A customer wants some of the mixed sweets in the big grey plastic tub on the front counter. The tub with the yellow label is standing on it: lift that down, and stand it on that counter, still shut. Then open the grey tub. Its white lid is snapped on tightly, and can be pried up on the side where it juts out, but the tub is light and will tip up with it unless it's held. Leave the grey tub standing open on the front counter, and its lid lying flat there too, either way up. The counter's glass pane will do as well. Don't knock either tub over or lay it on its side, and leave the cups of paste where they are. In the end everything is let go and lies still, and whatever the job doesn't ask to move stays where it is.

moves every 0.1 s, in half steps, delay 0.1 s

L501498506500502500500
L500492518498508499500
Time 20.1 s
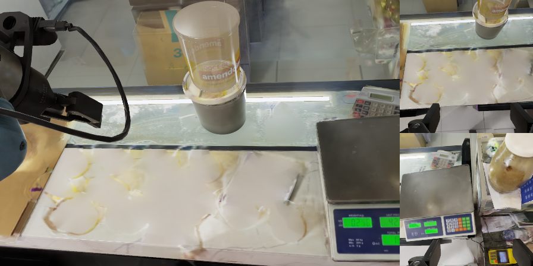C546 R607604330508588548598501481088 L430607367511588546598499478087

L501482540498518499500
L503474562497528497500
L505470585498538496500
L506472606499544494500
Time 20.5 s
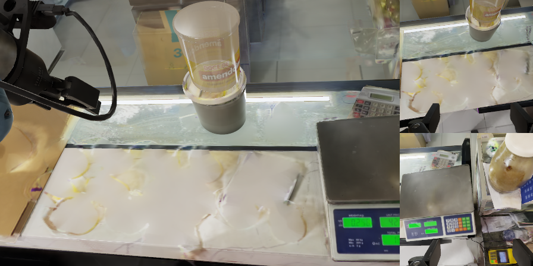C546 R607604330508588548598501481088 L430604375517589543594498467087

L507476626501550493500
L510486644501554493500
L515498658502558491500
L520516667505560488500
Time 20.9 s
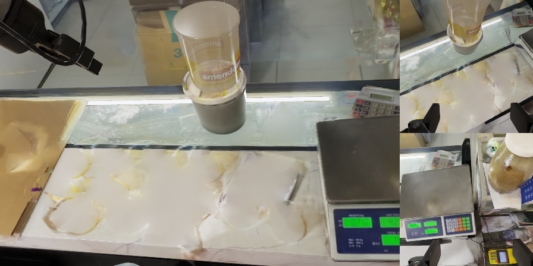C546 R607604330508588548598501481088 L431600398533587535579494439087

L526534672507560488500
L533552673509558486500
L540570668509556486500
L543584661510554485500
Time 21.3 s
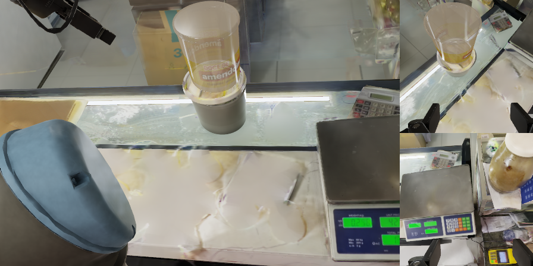C546 R607604330508588548598501481088 L436606428551583523551492415087

L549594647511550483500
L552600632511544483500
L553600614510538485500
L549596595510534488500
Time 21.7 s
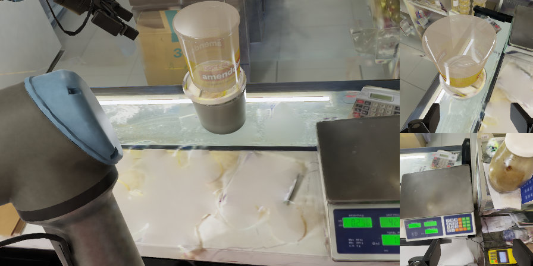C546 R607604330508588548598501481088 L444623454564576511523495403087

L542582574509528489500
L533564551508520491500
L521540531505512494500
L511520512
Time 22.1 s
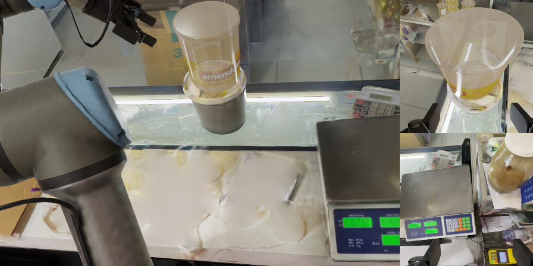C546 R607604330508588548598501481088 L451637467570571504507500400087

L503504505
hold
hold
hold
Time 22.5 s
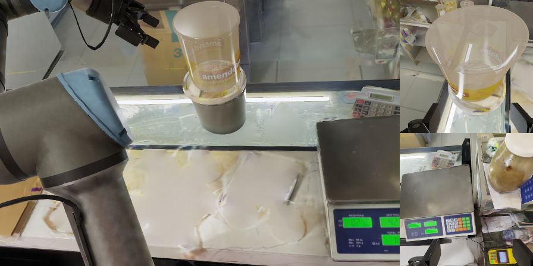C546 R607604330508588548598501481088 L452638468571571504505500400087

hold
R496498507
R485490527500492500500
R468478557499484502500
R449468590500474503500
R430464619499468504500
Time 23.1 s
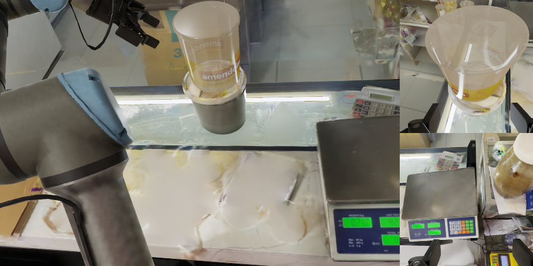C546 R603602336505588548599502487088 L452638468571571504505500400087

R414466644502460504500
R399468668501454506500
R385478688503450505500
R371490702505446507500
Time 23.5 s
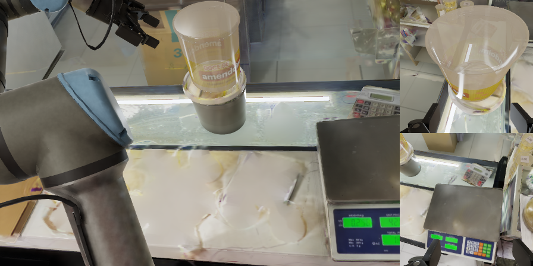C546 R588596362490587548599505512088 L452638468571571504505500400087

R359508710508442506500
R349526713508442506500
R342546712511442506500
R340566702512442507500
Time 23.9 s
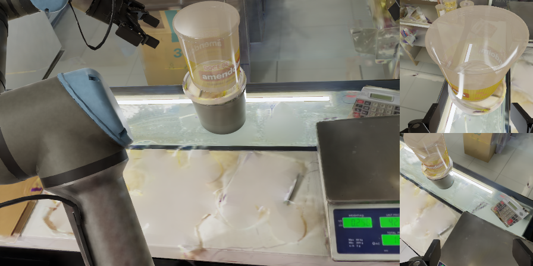C546 R562598400470585544589507545088 L452638468571571504505500400087

R340582689514442509500
R344596672514444509500
R351606652515448510500
R364610629515454510500
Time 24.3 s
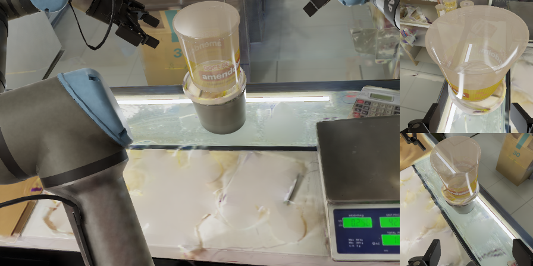C546 R534612433451579537567506574088 L452638468571571504505500400087

R379608605514458509500
R394602584512464507500
R415588562511470506500
R436568543509480505500
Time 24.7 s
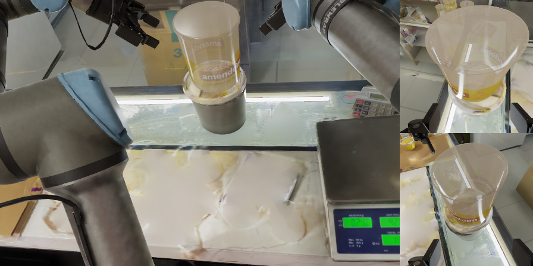C546 R513631451439573530546502589088 L452638468571571504505500400087

R461542525506488502500
R483520512503494503500
R495506503
hold
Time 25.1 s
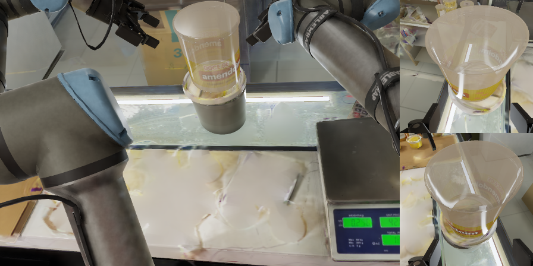C546 R506638456435571527539500592088 L452638468571571504505500400087

hold
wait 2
R492508504 L510506500
R485512506 L518512500
R478516508 L527516499
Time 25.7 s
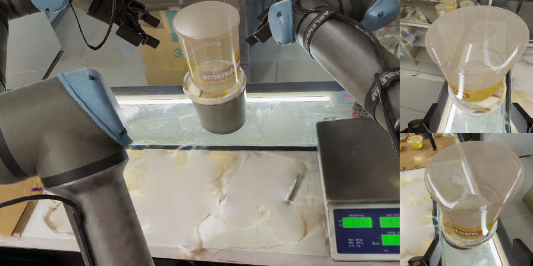C546 R506639456435571527539500592088 L453639468571571504505500400087

R475514508 L525514498
R475514508 L525510498
R474514507 L525512498
R474514507 L525512498
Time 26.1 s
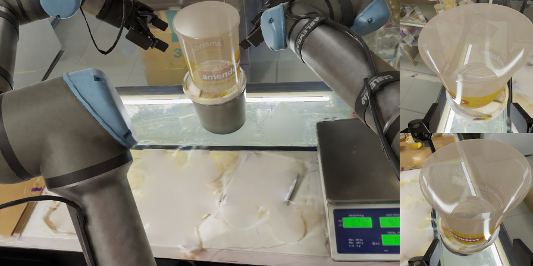C546 R502641457435571527539500592088 L457642468571571504505500400087

R475512508 L525512498
R482508506 L517506498
R485508506 L516504500
R486508504 L514504499
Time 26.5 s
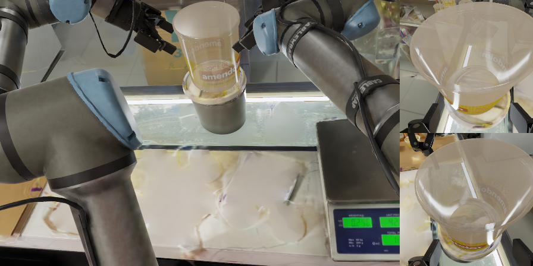C546 R498643459435571527539500592088 L461644468571571504505500400087

R483510504 L517508498
R483504504 L515506497
R482502506 L516500500
R485500506 L513498500
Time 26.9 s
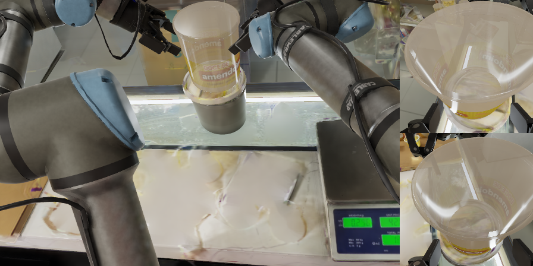C546 R496645459435571527539500592088 L464645468571571504505500400087

R486502504 L513498500
R489502504 L512498502
R489500504 L510498500
R493494502 L504494501
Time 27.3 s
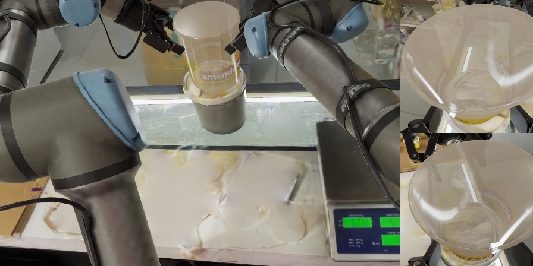C546 R494645460435571527539500592088 L466645468571571504505500400087

R496488499 L503488500
R496476499 L503480500
R496470499 L501474498
R496472499 L503478500
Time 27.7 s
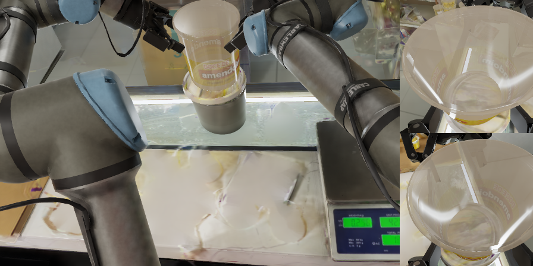C546 R494643461435571527539500592088 L466643468571571504505500400087

R496488499 L501488498
R496494499 L501496498
R496494499 L501496498
R495496496 L501496498
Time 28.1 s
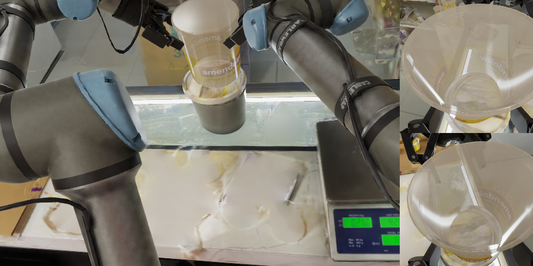C546 R494641461435571527539500592088 L466642468571571504505500400087

R495496496 L503496500
R497496497 L503496500
R496494499
R496492499
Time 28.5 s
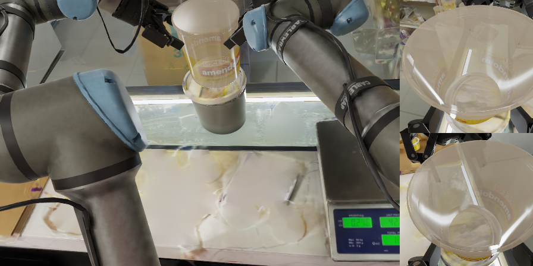C546 R494642461435571527539500592088 L466642468571571504505500400087

R496494499
R496496499
R496498499
R496498499
R497498497
R493498486 L500498487
R490498474 L499498476
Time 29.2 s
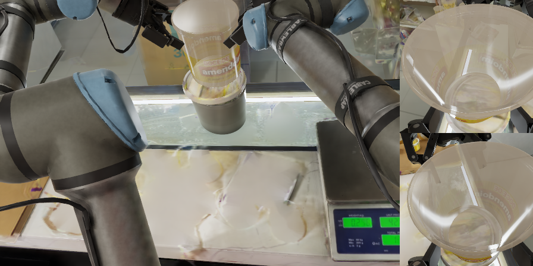C546 R494641461435571527539500592088 L466642468571571504505500400087

R488494467 L497498466
R488490467 L497496466
R487492466 L497498466
R490492465 L497498466
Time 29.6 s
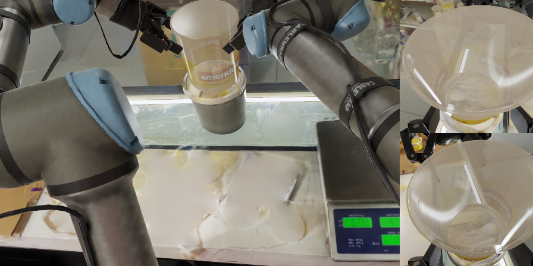C546 R493642456435571527539501592088 L465642463571571504505500400088

R488492467 L497498466
R487492466 L497496466
R488492467 L496498468
R490492465 L498498467
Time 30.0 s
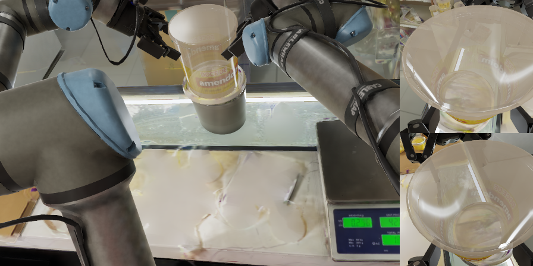C546 R492641450435571527539500592088 L464641457571571504505500400088

R490492465 L497498466
R490492465 L497498466
R487494466 L496498468
R488494467 L496498468
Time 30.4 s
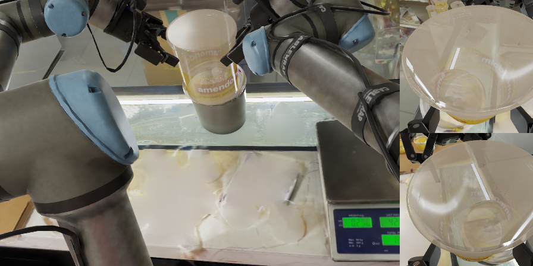C546 R491641444435571527539500592088 L464641451571571504505500400088

R488492467 L496498468
R488492467 L497498466
R490492465 L497498466
R490494465 L497498466
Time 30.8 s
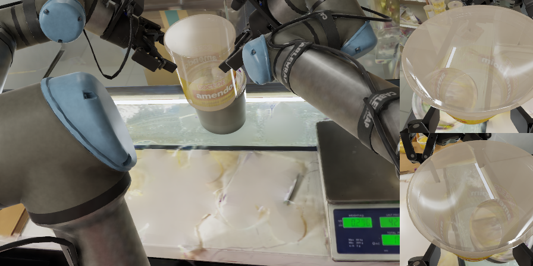C546 R490641439435571527539500592088 L463641446571571504505500400088

R490492465 L497498466
R487494466 L497498466
R488492467 L497498466
R488494467 L497498466
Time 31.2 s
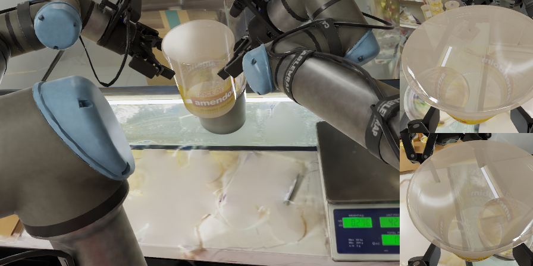C546 R489641433435571527539500592088 L462641440571571504505500400088

R490494465 L497498466
R490494465 L497498466
R490494465 L497500466
R488496467 L497500466
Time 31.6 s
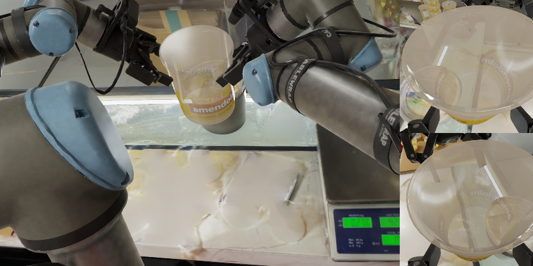C546 R488641427435571527539500592088 L461641435571571504505500400088

R488496467 L496502468
R488498467 L497504469
R490502465 L498508467
R488502467 L498508467
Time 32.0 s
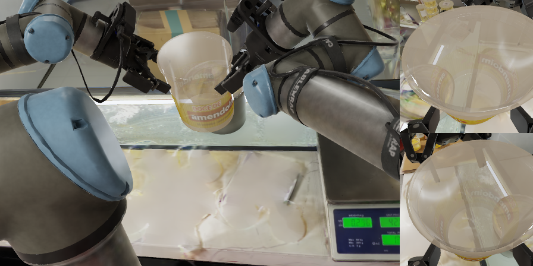C546 R487642422435571527539500592088 L460642429571571504505500400088

R490506468 L497512469
R489508470 L496514471
R490512471 L497516472
R489514473 L498518475
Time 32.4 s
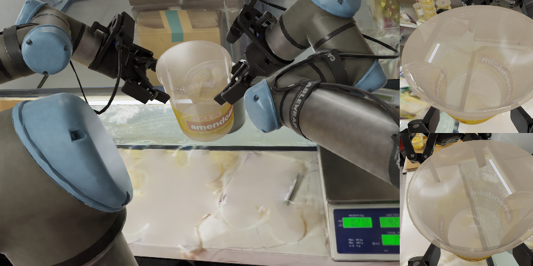C546 R486644417435571527539500592088 L459644424571571504505500400088

R490518474 L499522476
R491518477 L498524477
R491520480 L500524482
R491522482 L498526483
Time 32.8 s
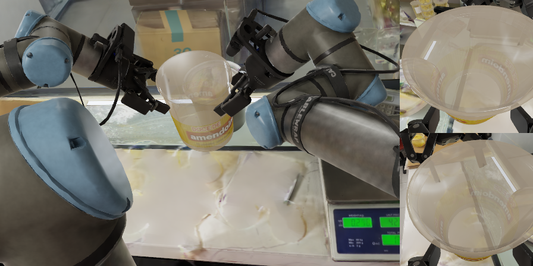C546 R485648413435571527539500592088 L458648420571571504505500400088

R493522484 L500528484
R492524485 L499530486
R493526486 L500530487
R492528488 L500530490
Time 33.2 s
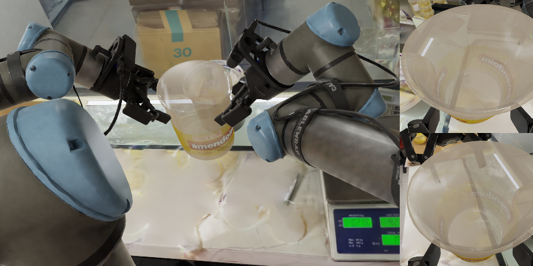C546 R485653410435571528539500592088 L458653418571571504505500400088

R493530489 L500532490
R492530491 L500532490
R493532489 L500532490
R493530489 L502532491
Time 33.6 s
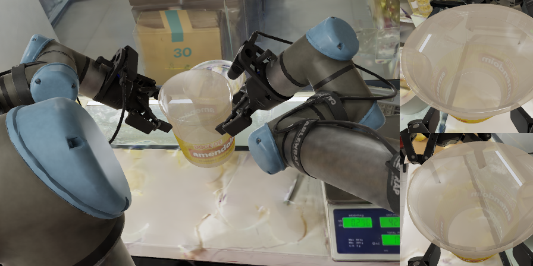C546 R485658409435571528539500592088 L457658416570571504505501400088

R493532489 L502534491
R492530491 L501534493
R492530491 L501534493
R494530492 L501534493
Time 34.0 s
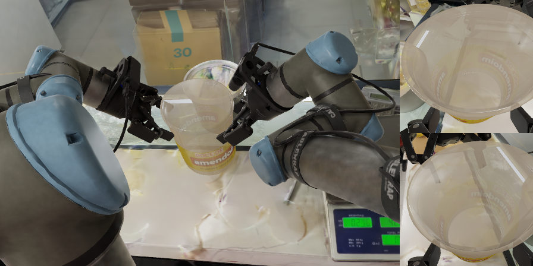C546 R485664407435571528539500592088 L457664415571571504505501400088

R494532492 L501534493
R492532494 L499532494
R492532494 L501534496
R494532495 L501534496
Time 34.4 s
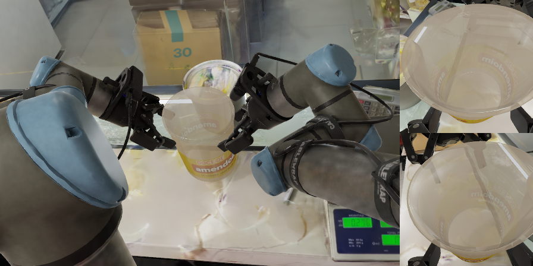C546 R484669407435571528539500592088 L457670414571571504505501400088

R494532495 L504534495
R494532495 L503534497
R494530495 L503534497
R494526495 L503530497
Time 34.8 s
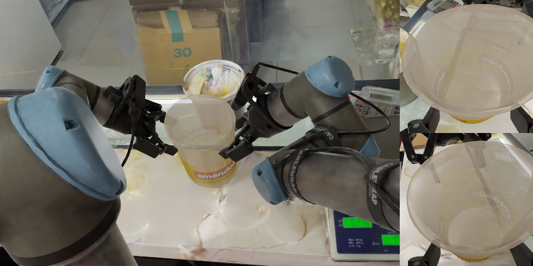C546 R484675406435571528539500592088 L457675414570571504505501400088

R494522498 L503524497
R494518498 L501518498
R494514498 L501516498
R494508498 L503512497
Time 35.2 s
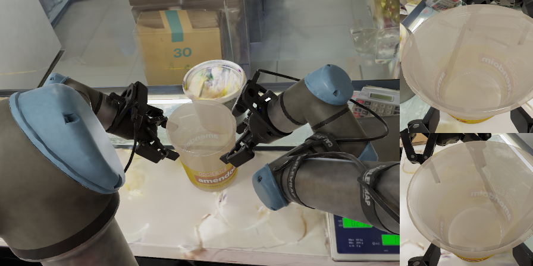C546 R484679406435571528539500592088 L457679414570571504505501400088

R495506496 L503510497
R499504494 L497506497
R505502491 L490504497
R512492489 L483494496
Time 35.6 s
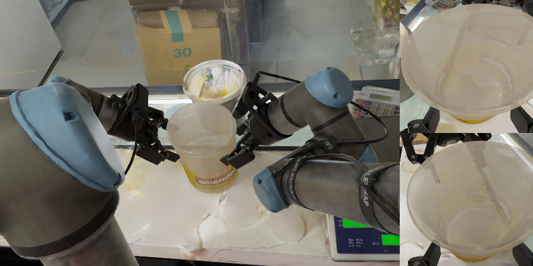C546 R484680406435571527539500592088 L457681413571571504505501400087

R519482493 L478486498
R522474492 L476478498
R522476492 L474478500
R523474491 L474476500
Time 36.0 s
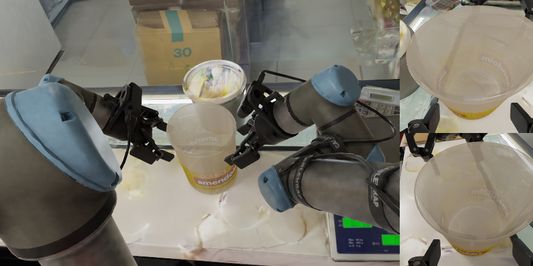C546 R487678404435571527539500592088 L453678413571570504505500400087

R523474491 L476476501
R523474491 L474476500
R520476491 L474478500
R522476492 L474478500
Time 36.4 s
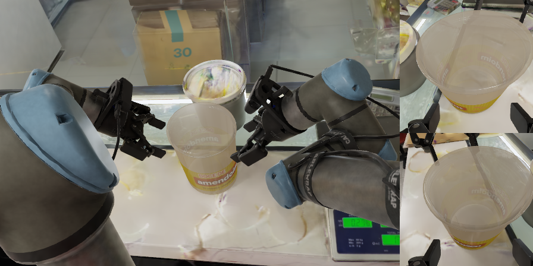C546 R491674402435571527539500592088 L449674413571570504505500400087

R522476492 L476476498
R523474491 L474476500
R523474491 L474476500
R523474491 L476478501
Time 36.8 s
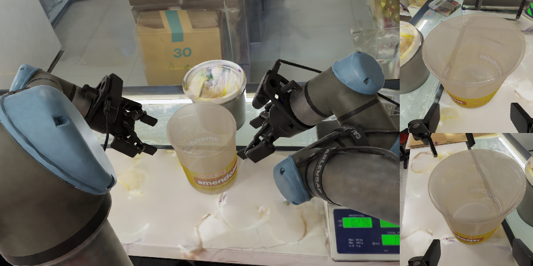C546 R495670401435571527539500592088 L445670413571570504505500400087

R522476492 L476476498
R520476491 L476476498
R520476491 L474476500
R523474491 L474478500
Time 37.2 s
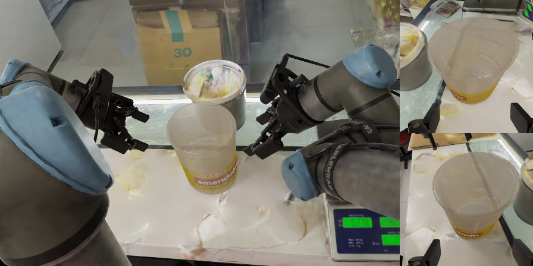C546 R498666399435571527539500592088 L441666412571570504505500400087

R523474491 L474476500
R515482494 L483484499
R507492498 L493492499
hold
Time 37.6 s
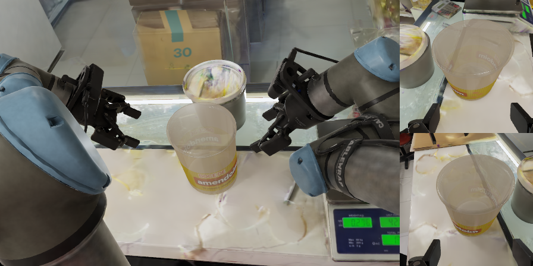C546 R501662398435571527539500592088 L438663412571570504505500400087

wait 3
R499500507
R495500525500496500500
R488504552500492500500
R483510580499488502500
R482516602499488504500
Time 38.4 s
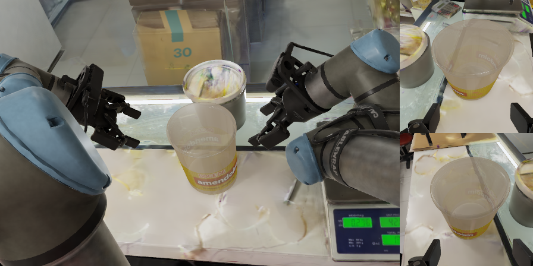C546 R500662404434570525536500593088 L438663412571571504505500400087

R487522619501484506500
R492530629501484508500
R499536632501482508500
R508542629500482510500
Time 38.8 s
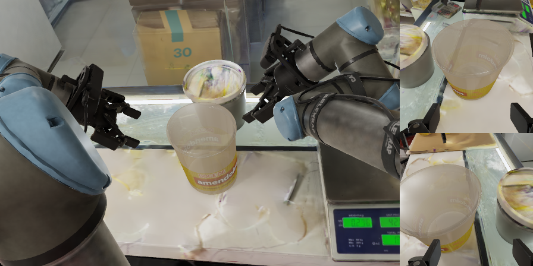C546 R498666425429568519527501596088 L438663412571571504505500400087

R516546622502482510500
R522550612504484511500
R526550597504486511500
R529548581502488510500
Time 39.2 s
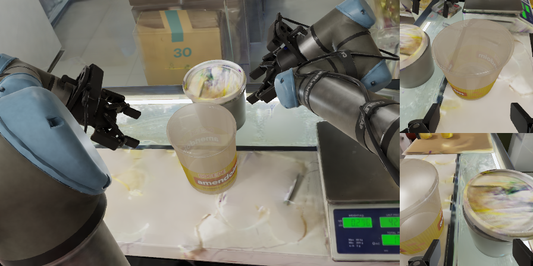C546 R501673447423562512516501599088 L438663412571571504505500400087

R529542563502492510500
R523534545502494507500
R514522527501496506500
R505512512
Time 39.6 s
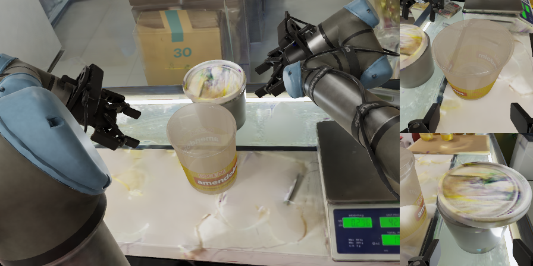C546 R505679458419558509511500599088 L438663412571571504505500400087

R503506503
R500504500
R500504500
R500504500
R500504500
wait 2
